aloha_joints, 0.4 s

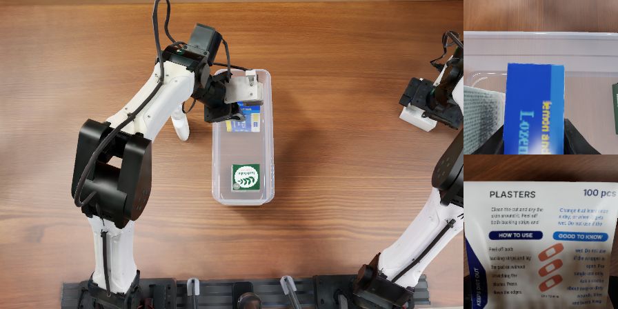R joints -25 126 90 -39 2 4, 422 -454 26, 22 -14 -97, -50 -86 1, 94. L joints -22 122 95 -50 32 66, 392 3 97, -3 -57 -82, -100 2 2, 32. Camera 31 27 911, 30 0 -95, -2 -100 0
[-0.385, 2.137, 1.663, -0.880, 0.560, 1.154, 0.34, -0.432, 2.199, 1.567, -0.674, 0.031, 0.061, 0.99]

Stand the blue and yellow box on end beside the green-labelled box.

[-0.385, 2.132, 1.655, -0.879, 0.561, 1.152, 0.31, -0.433, 2.200, 1.563, -0.671, 0.023, 0.062, 1.00]
